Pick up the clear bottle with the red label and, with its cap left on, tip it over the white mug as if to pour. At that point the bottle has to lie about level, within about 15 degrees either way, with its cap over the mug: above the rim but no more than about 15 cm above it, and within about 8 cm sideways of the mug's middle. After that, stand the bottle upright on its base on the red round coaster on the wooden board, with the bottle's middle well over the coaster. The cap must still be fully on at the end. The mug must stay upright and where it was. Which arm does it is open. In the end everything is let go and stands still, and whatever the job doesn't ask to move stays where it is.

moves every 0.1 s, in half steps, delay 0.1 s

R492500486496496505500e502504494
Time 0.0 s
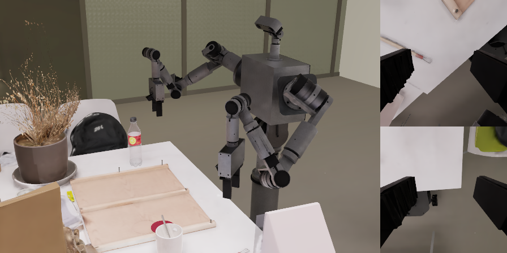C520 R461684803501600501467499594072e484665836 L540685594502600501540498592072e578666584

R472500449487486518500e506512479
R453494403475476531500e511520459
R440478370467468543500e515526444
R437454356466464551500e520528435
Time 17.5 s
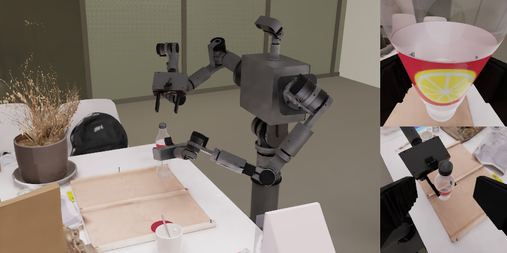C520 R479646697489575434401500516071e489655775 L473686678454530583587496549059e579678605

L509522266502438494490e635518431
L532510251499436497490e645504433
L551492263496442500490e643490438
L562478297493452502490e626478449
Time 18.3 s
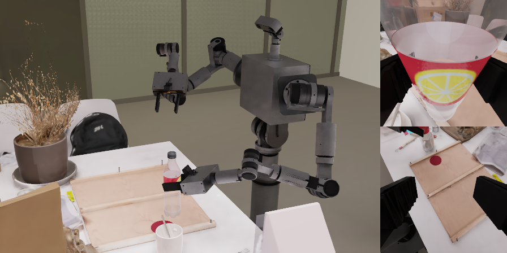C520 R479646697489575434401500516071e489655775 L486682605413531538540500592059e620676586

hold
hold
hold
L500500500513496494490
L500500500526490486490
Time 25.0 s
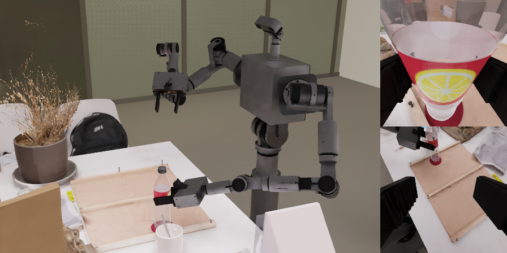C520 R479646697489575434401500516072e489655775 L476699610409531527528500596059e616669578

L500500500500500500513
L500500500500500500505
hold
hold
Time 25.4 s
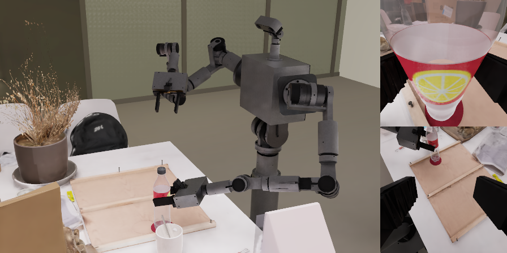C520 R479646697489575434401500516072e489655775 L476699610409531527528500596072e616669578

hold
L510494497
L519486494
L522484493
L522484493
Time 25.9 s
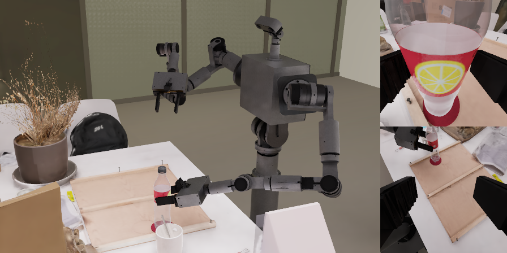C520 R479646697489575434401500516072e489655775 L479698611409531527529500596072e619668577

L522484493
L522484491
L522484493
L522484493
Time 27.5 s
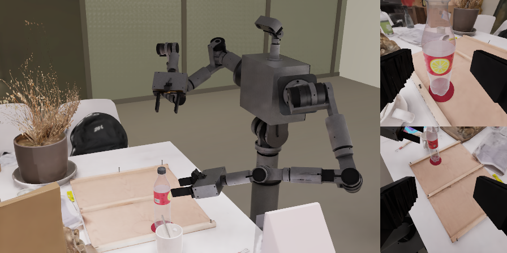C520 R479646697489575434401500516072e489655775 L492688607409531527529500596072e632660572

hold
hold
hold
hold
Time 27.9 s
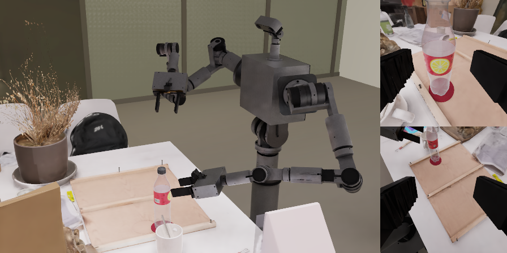C520 R479646697489575434401500516072e489655775 L492688607409531527529500596072e632660572

hold
hold
hold
hold
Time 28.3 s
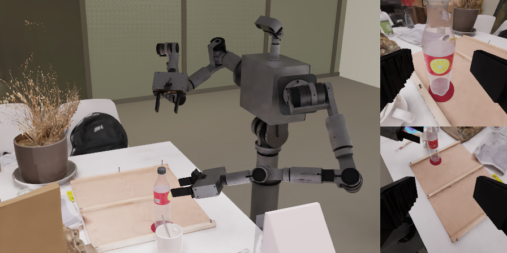C520 R479646697489575434401500516072e489655775 L492688607409531527529500596072e632660572

done
